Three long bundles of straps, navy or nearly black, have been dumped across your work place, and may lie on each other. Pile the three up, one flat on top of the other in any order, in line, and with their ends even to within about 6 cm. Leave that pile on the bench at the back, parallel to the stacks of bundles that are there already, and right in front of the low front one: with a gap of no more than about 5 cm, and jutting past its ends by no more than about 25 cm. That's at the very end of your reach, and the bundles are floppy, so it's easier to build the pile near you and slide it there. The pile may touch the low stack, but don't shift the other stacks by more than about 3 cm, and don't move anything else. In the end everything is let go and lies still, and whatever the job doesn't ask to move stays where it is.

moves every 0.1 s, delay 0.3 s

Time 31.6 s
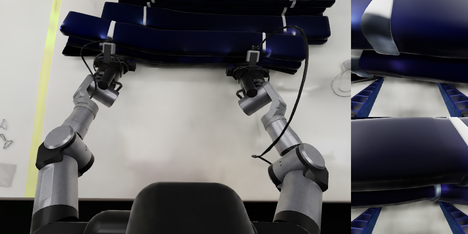C576 R572743372503560580600500496103e580668259 L438743380508558581599500490102e428664269

hold
R501500496 L500499496
R501499492 L500498492
R502496482 L501496482
R502493473 L502494473
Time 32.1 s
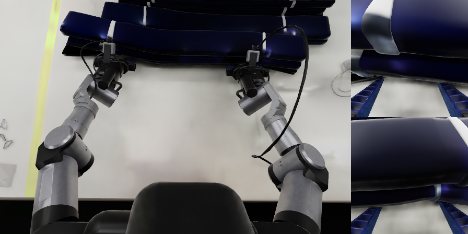C576 R572742372503560580600500496103e581668258 L438742380508558581599500490102e427664268

R501489468 L502489468
R500486467 L504485467
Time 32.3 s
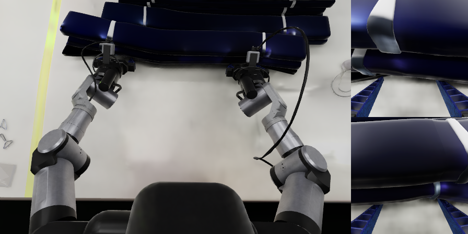C576 R571741370503560580600500496103e583668256 L438741378508558581599501490102e422666265

R499488472 L503487473
R500483468 L503482469e477506472
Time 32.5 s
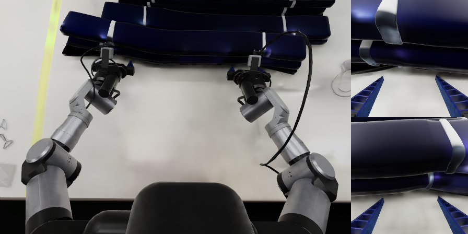C576 R572739365503560580600500496103e588669251 L437739373508558581600500490102e414668260

R500475461 L502475462e474503467
R501475462 L502474462
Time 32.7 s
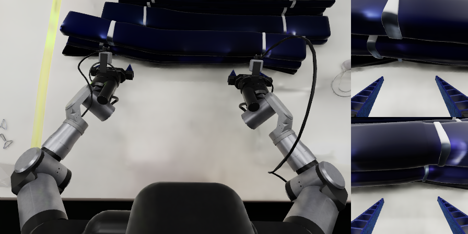C576 R572736359503560580600500496103e593669246 L437736367508558581600500490102e408670254

R499478467 L503477467
R500486477e511497481 L502485476
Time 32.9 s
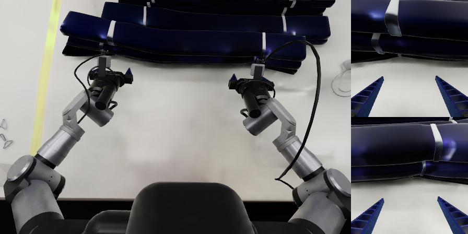C576 R572731352503560580600500496103e598668241 L437732361508558581600500490102e403670249

R500492484e506500486 L502491484
R500499491 L501498492
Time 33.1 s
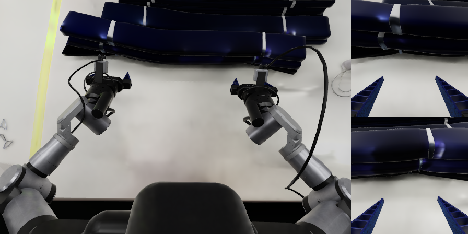C576 R572726345503560580600500496103e602666236 L437726354508558581600500490102e398670243

R501501496 L500501497
R502503497 L499503498
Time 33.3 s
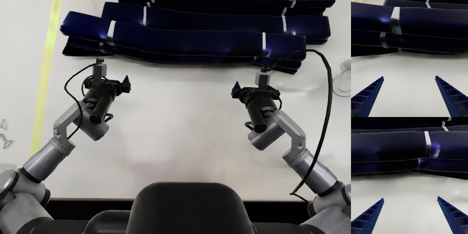C576 R572723342503559580600500496103e604665233 L438723350509558581599500490102e395669240

R502503498 L499503498
R502503498 L499503498
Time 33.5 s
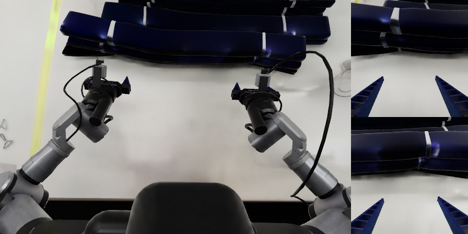C576 R571722340503559580600500496103e605665231 L438722349509558581599500489102e395669240

R502503498 L499502499
R502503498
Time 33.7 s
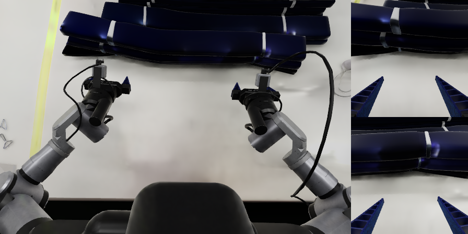C576 R571722340503559580600500496103e605665231 L438722348509558581599500490102e395669240

R501502498
R501502499
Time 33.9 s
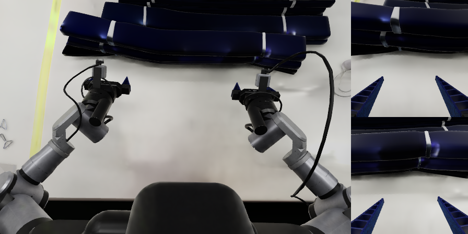C576 R571722340503559580600500496103e605665231 L438722348509558581599500490102e395669239

hold
hold
hold
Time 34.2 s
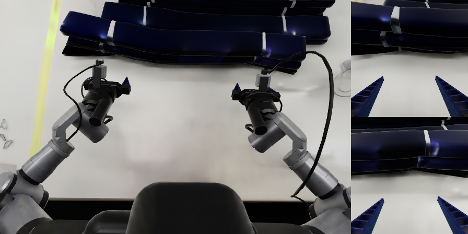C576 R572722340503560580600500496103e605665231 L438722348509558581599500490102e395669239

hold
hold
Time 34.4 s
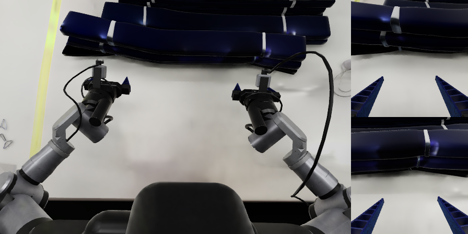C576 R572723340503560580600500496103e605665231 L438722348509558581599500490102e395669239

hold
hold
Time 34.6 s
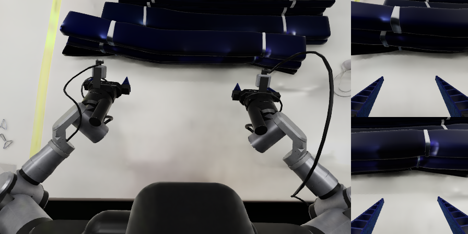C576 R572723340503560580600500496103e605665231 L438722348508558581599500490102e395669239

hold
hold
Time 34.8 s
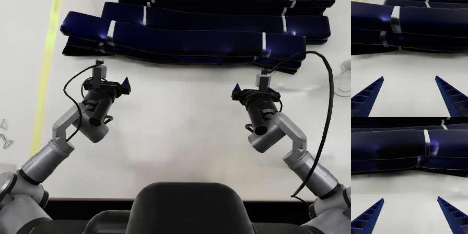C576 R572723340503560580600500496103e605665231 L438722348508558581599500490102e395669239

hold
hold
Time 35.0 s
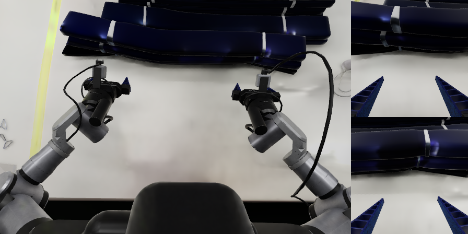C576 R572723340503560580600500496103e605665231 L438723348508558581599500490102e395669239

hold
hold
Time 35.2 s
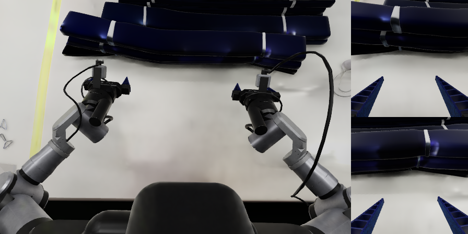C576 R572723340503560580600500496103e605665231 L438723348508558581599500490102e395669239

hold
hold
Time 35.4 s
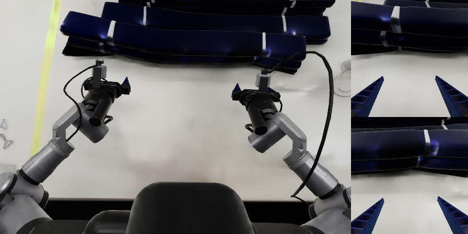C576 R572723340503560580600500496103e605665231 L438723348508558581599500490102e395669239

done
